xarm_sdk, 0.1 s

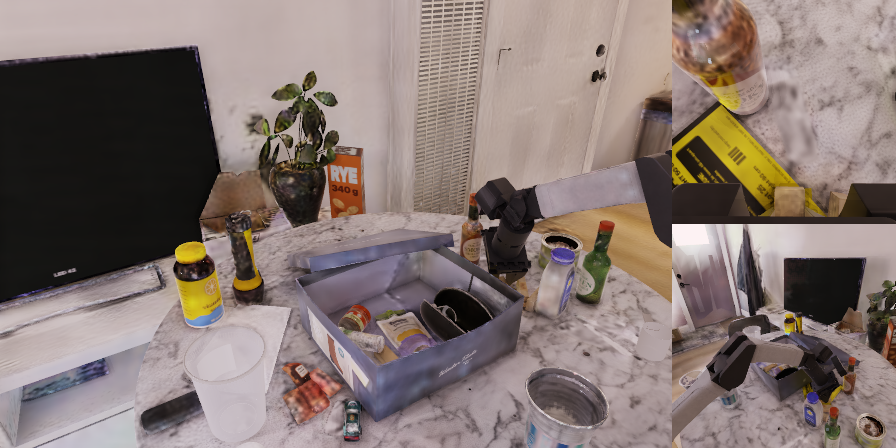R 541 -201 20, 34 -42 -84, -74 -67 4, 21. Camera 181 599 586, 66 -60 -45, -69 -72 -4
arm.set_servo_cartesian([541.3, -201.0, 19.6, 177.3, -33.0, -46.3])
arm.set_gripper_position(247)

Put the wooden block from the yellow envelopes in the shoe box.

arm.set_servo_cartesian([550.8, -200.9, 60.3, 179.3, -35.4, -47.3])
arm.set_gripper_position(0)
